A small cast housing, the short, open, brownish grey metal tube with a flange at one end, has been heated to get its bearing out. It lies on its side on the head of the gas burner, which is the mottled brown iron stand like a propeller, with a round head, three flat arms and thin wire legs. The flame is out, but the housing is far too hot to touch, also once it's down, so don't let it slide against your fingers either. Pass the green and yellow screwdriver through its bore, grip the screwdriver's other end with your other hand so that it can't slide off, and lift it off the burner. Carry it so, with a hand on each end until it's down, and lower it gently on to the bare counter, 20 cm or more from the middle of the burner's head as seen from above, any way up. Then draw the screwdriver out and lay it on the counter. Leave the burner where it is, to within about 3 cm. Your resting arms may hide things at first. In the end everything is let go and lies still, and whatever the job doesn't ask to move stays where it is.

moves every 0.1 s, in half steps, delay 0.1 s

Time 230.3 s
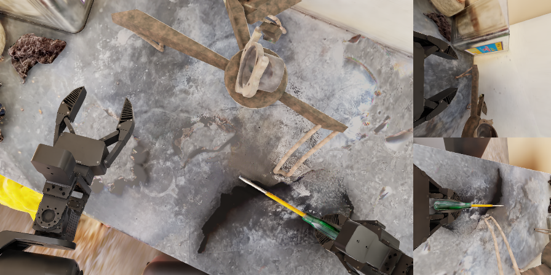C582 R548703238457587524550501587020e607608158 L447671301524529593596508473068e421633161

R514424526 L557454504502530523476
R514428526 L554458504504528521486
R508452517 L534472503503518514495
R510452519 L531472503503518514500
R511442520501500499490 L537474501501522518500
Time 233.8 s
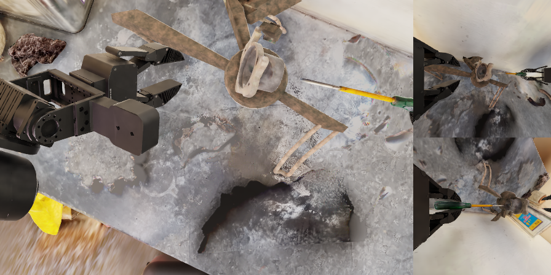C582 R577660290456569558518444581020e620595173 L480646301557572540485557419036e389611211

R503498506
R500498503
hold
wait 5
R472506505 L507510504
R442512512 L513518510
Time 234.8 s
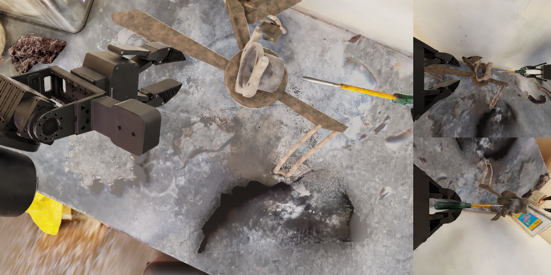C582 R577660291456568558518443580020e619596175 L480646302557572539482557420036e390611212

R446508508 L513516507
R445502509 L510512507
R438500513 L511512509
R421496513 L513514510
R445496509 L510510507
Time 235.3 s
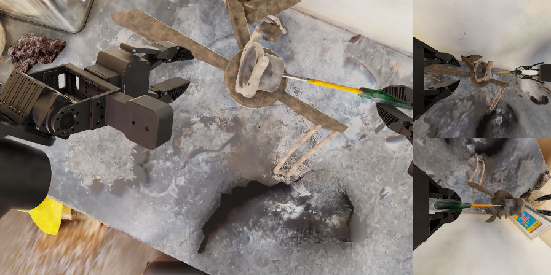C582 R563662294457569558518443580020e616602179 L483650303557572539482557420036e392612214

R445496509 L508510506
R436498512 L511512509
R422496511 L513514507
R445496509 L508510506
R456498506 L507508504
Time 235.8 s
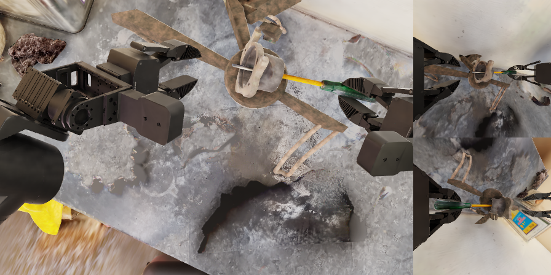C582 R548661297456568558517443580020e611609184 L485653305557572539482557420036e395614215

R460498508 L507506507
R457498505 L508506506
R467498504 L506506506
R474500502 L504504504
R480498502 L503502503
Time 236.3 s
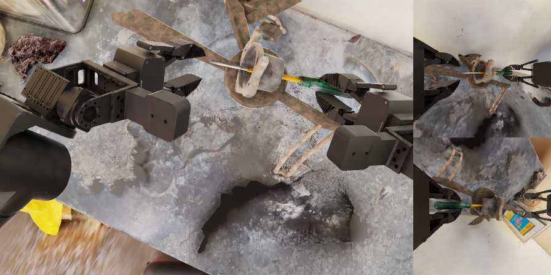C582 R539661299456568558517443580020e607614188 L487655306557572539482557420036e397614216

R480498502 L503502503
R482500501 L504502501
R482500501 L504502501
R483500503 L503502503
R487498501 L501502504
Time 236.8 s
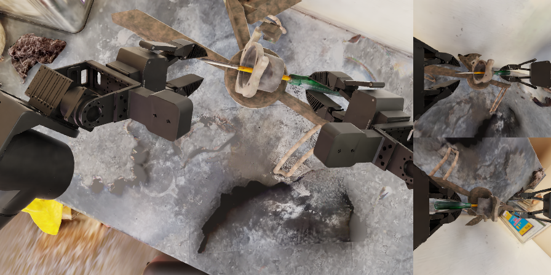C582 R535661300456568558517443580020e605616190 L487656306557572539482557420036e397615216

R493500498
hold
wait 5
L508510506500500500494
L515518510500500500494
L515520507500500500495
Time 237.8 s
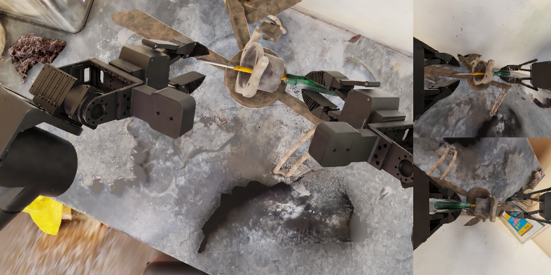C582 R534661300456568558518443580020e604616191 L489657308557572539482558420034e398615217

L511516509
L508512506
L508510506
L508510506
L508510506
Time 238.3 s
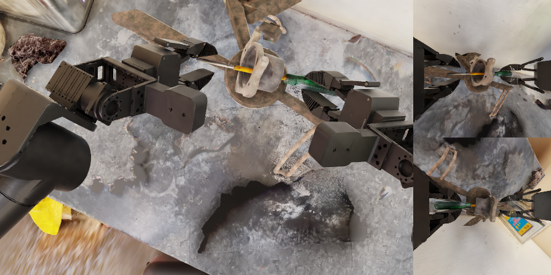C582 R534661300456568558518443580020e604616191 L492660309557572539482558420031e402616218

L506508506
L503506503499500501469
L501504501499500501469
L500502500500500500479
hold
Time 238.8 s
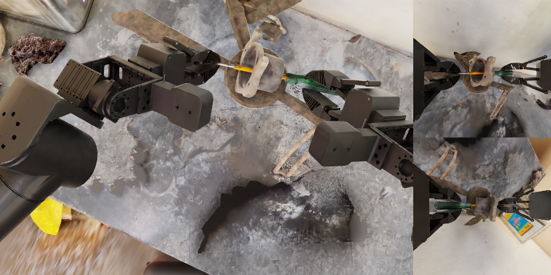C582 R534661300456568559518443580020e604616191 L493662310557573539482557420005e403617219

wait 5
R500486500 L499484501
R500472500 L499470501
R500462500 L500460503
R500458500 L500456503
R500450500 L500448503
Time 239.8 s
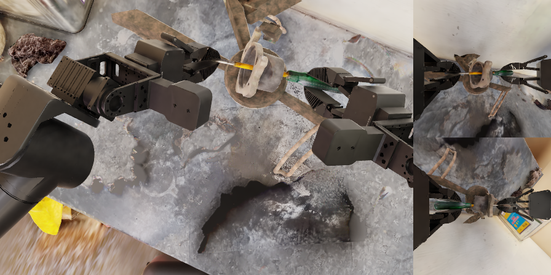C582 R534656300456568558518443580020e605615192 L493657310557572539482557420005e402616220

R500442503 L501438504
R501432504 L501430504
R501424504 L500422506
R500450506 L500446506
R501480504 L500476506
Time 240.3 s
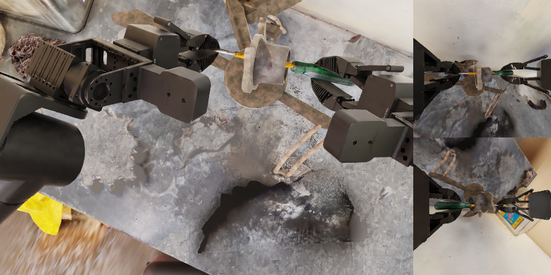C582 R534642300456569558518443581020e606613194 L493643310557573538482557420005e401613222

L501494501
L501494501
L501494501
L501494501
L501496501
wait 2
R485500487497498500490 L483498486494498500496
R468500473493496501490 L467500468492496500496
R453500462490496501490 L451502458490496501496
R447500457487496501490 L446502452487496501496
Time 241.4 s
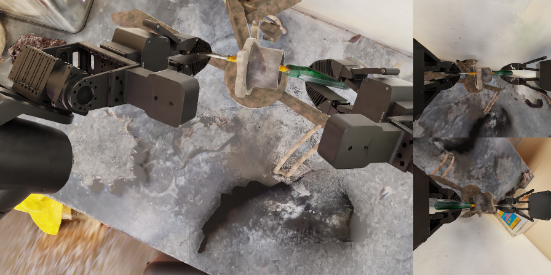C582 R530640296455570555517446582020e606613196 L489642305557574536483554417005e398612220

R451498461489496503490 L450502457490496501495
R453498462490494501490 L451502458490496501495
R448500458487494501490 L447504454487496501496
R451500461489496500490 L451504458490496501495
R451498461490496501490 L450504457490494501496
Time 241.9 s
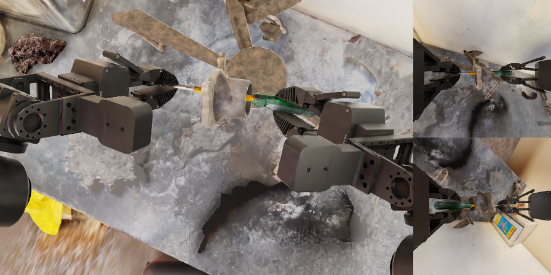C582 R518640286453575546514455588020e601616201 L477642294555578530485544412005e388610211

R447500457487494501490 L446504452489494503496
R451498461489494503490 L450504457489496503495
R451498461490494501490 L450504457489496503495
R447500457487496501490 L446506452487496501496
R450500460489496503490 L450506457489496503496
